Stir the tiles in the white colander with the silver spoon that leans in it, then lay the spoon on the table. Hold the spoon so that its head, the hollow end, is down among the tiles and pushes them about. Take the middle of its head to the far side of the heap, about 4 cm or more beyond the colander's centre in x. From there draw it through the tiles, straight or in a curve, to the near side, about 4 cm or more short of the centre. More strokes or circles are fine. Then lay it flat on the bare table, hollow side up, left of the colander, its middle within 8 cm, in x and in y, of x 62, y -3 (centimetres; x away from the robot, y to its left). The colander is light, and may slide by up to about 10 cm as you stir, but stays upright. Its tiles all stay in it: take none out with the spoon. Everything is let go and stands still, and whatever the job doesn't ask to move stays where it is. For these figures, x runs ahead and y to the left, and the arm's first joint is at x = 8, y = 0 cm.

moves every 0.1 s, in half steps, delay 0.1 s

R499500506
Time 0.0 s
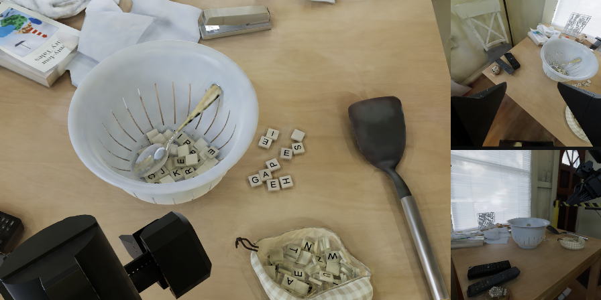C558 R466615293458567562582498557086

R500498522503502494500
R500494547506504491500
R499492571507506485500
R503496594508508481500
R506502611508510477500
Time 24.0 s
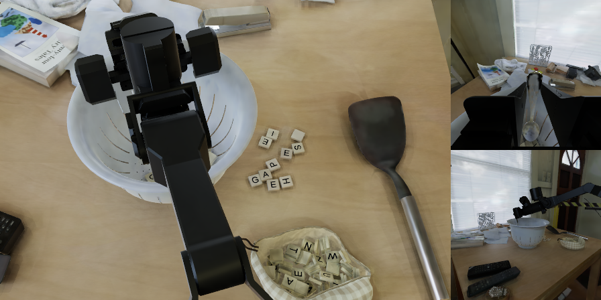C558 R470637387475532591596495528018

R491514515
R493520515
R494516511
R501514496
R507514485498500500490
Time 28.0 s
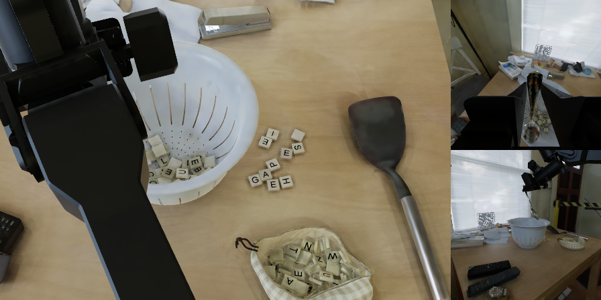C558 R460601352480549585596494527018

R493496495500502502490
R493496495
R493494495
R495494495
R493496495
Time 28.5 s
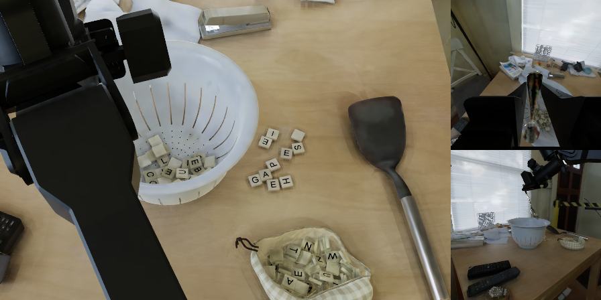C558 R459600350480549585596495526018

R494498497498502500490
R496496497
hold
hold
hold
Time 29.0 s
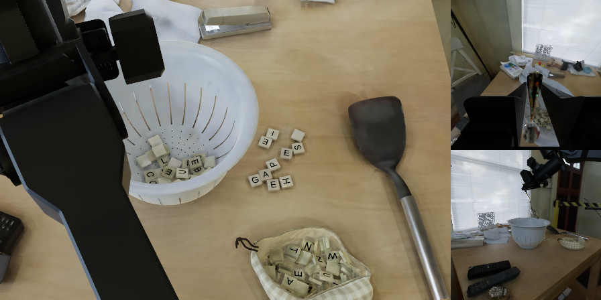C558 R458600350481550584597494525018

R492516497496500501490
R472558485487502502490
R447610466475504502490
R431654445465506500490
R432674425462510499490
R443678410464512496490
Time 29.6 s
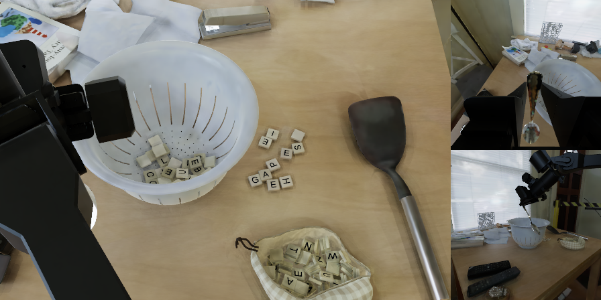C558 R448624341483564575597499522018

R460660405471512493490
R478624417477510492490
R491576448487506494490
R496528479494502497490
R501506496
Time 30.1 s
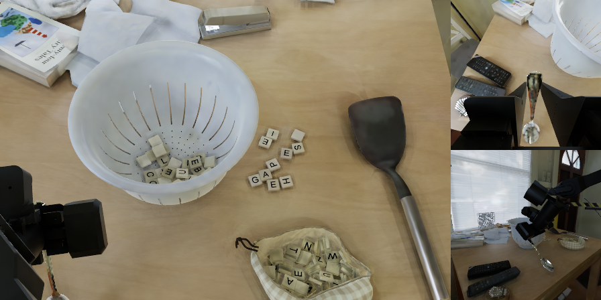C558 R440654322493579561599497515018

hold
hold
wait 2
R500508502
R500520502498500500490
R499528504496502499490
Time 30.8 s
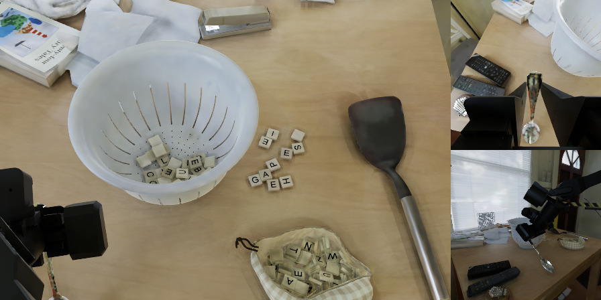C558 R440655322493579561599497514018

R499528506
R498526510
R499522514498500500490
R499522518
R496520520
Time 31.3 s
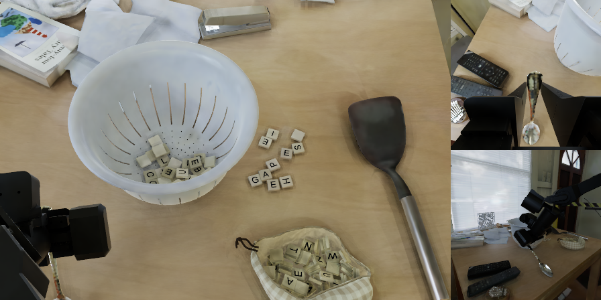C558 R440661325494580559599498514018

R496520522
R498520522
R498520520
R497524518498500500490
R497524518
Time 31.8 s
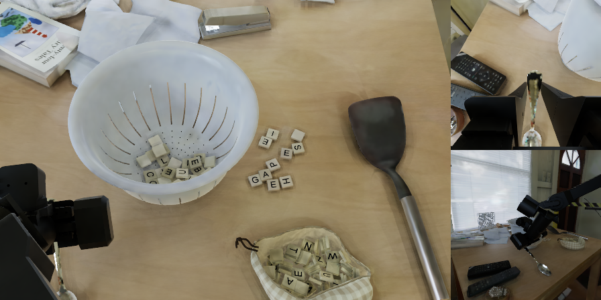C558 R439666329494580559599498514017

R499526516
R499526516498498500490
R498526514
R499516508
R501518506
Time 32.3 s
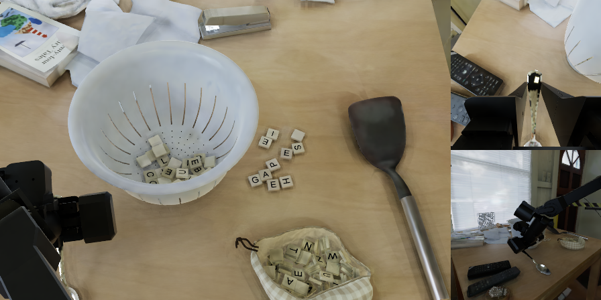C558 R439671333493581558599498514017

R499520506
R501520506
R499520504496500499490
R499520504
R499518504
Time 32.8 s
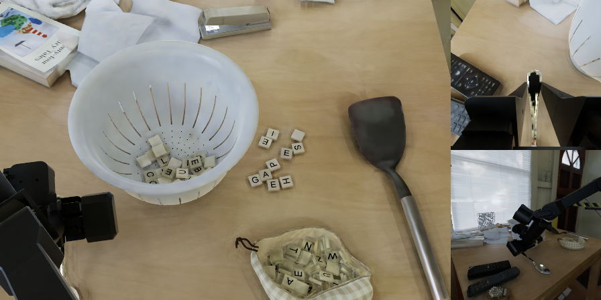C558 R439674335493581558599498514017

R500516502
R502516502
R500516502
R502514502
R500514502
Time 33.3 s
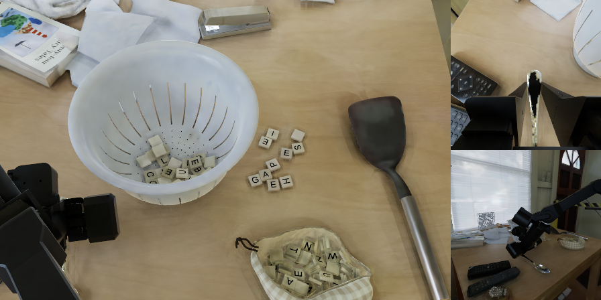C558 R439678336493582557599498514017

R502514502
R500512500
R500512500
R502514500
R502516500
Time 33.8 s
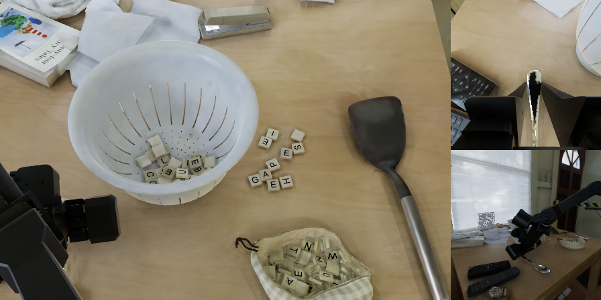C558 R439679336493582557599498514017

R500516500
R502516500496500497490
R502514500
R500508500
R500508498
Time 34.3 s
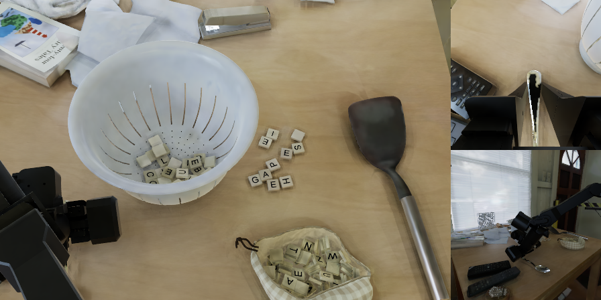C558 R439682336494582557599498514017

R500506498
R500506498
R502506498
R502506498
hold
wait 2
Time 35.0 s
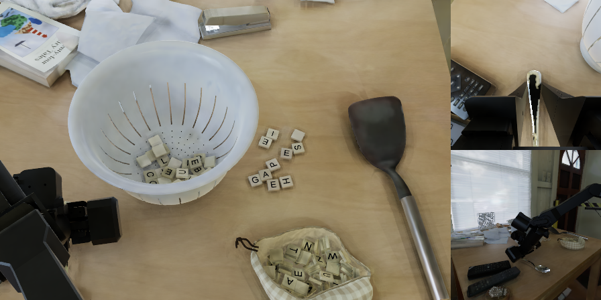C558 R439682336494582556599498514017

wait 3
R502496500500500500519
R502490502500500500519
R499470492502500500517
R497446483506500503500
R501426472508500501500
R501416464510500502500
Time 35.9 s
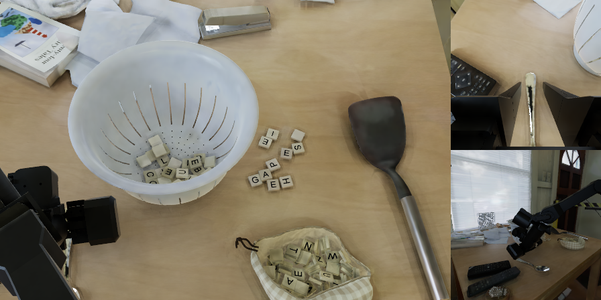C558 R439674333494581558599497514036

R504408458512500502500
R506408454512500502500
R509404449512500502500
R512400447514500502500
R506438469510500502500
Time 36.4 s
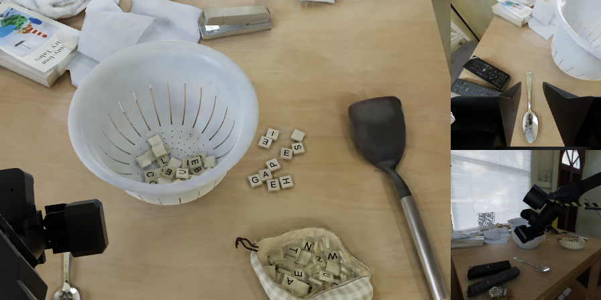C558 R440651322493575566599497514036

R502476490
hold
hold
hold
hold
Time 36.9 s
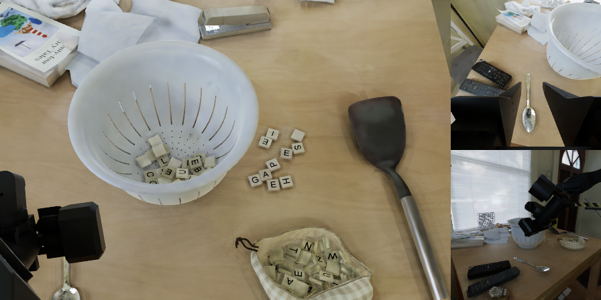C558 R441648321493573567599497514036

hold
hold
hold
hold
hold
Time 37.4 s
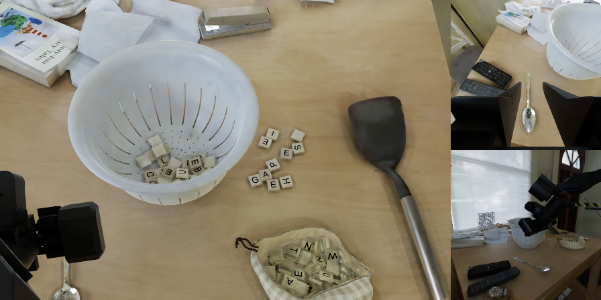C558 R441648321493573568599497514036

hold
hold
hold
hold
hold
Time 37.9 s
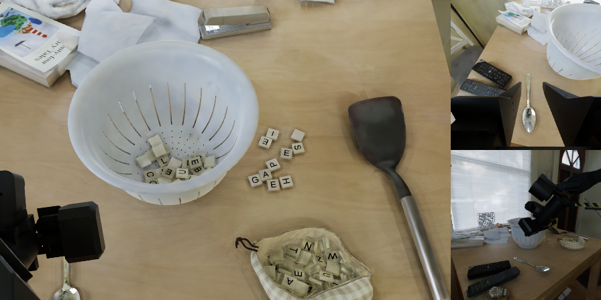C558 R441648321493573568599497514036

done
